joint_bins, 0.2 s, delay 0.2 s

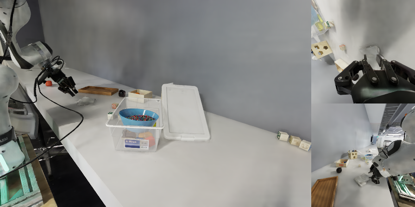R joints 36 2 19 -137 -49 119 60, 369 284 76, 45 -46 -76, -31 72 -62, 36. Camera 62 -741 353, 68 66 -32, 71 -70 5

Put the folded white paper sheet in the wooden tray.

123 124 123 127 147 135 131 101
